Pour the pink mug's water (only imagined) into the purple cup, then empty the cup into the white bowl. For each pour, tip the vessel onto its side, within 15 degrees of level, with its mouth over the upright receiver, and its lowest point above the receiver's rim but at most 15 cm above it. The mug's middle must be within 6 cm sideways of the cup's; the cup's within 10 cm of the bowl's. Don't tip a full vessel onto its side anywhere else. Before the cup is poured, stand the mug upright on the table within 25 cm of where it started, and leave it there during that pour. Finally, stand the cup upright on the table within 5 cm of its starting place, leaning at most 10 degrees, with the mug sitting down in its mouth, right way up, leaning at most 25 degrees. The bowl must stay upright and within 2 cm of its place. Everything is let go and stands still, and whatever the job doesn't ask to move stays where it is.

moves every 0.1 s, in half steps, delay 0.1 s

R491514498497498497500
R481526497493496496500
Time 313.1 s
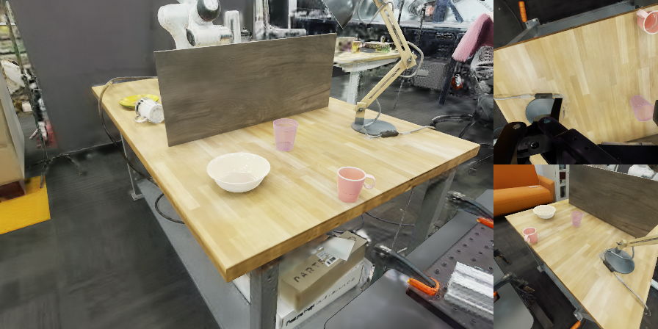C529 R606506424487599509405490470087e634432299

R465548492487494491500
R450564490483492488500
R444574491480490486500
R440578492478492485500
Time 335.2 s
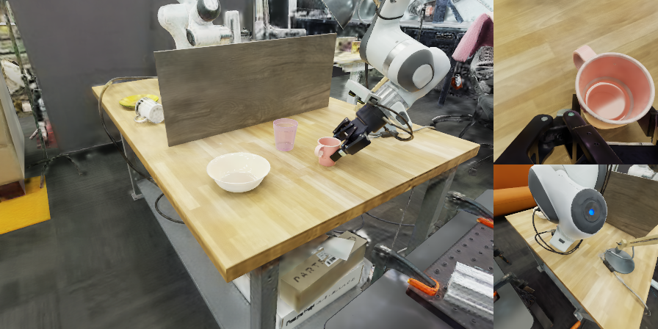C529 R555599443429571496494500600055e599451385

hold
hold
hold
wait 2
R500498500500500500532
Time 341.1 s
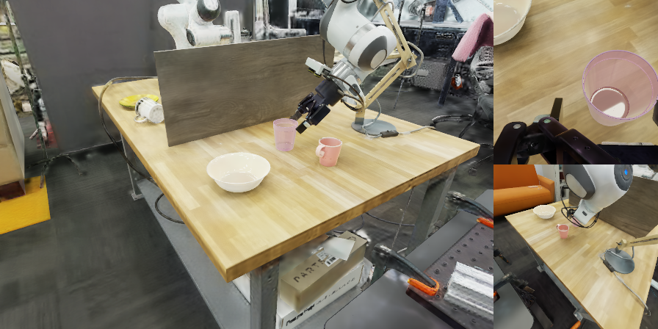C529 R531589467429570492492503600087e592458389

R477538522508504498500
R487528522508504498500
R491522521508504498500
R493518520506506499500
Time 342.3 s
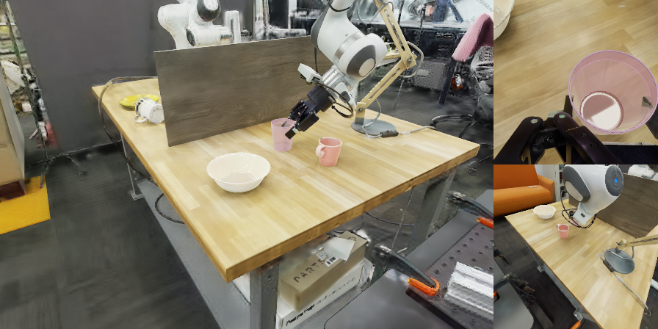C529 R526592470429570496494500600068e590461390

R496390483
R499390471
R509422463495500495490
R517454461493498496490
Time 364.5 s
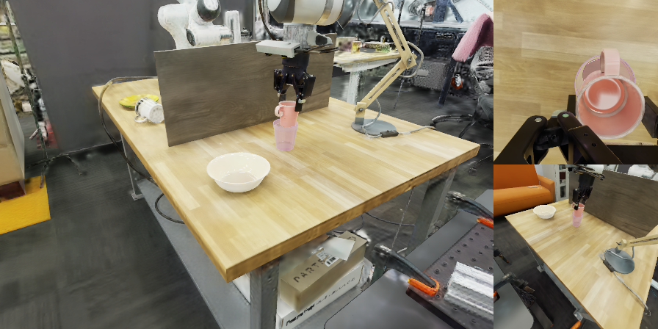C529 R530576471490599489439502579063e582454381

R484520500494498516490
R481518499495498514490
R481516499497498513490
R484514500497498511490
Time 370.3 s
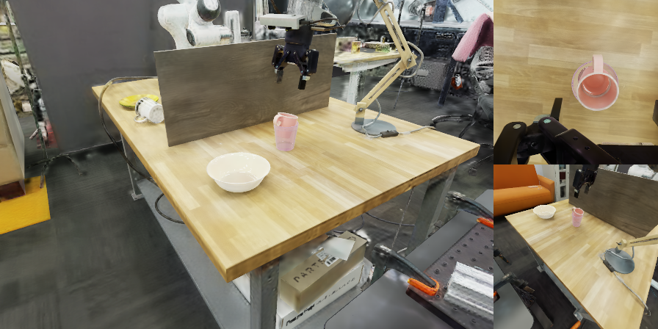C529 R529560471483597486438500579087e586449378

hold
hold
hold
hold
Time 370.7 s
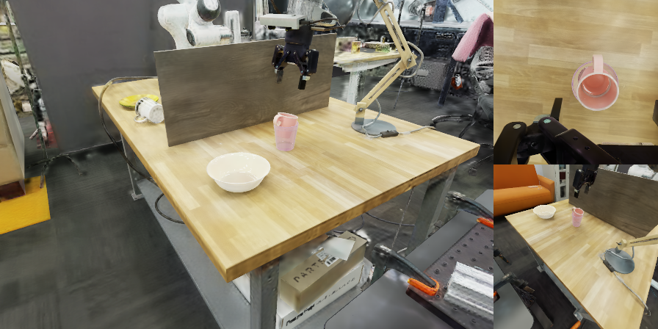C529 R529560471483597486438500579087e586449378

done
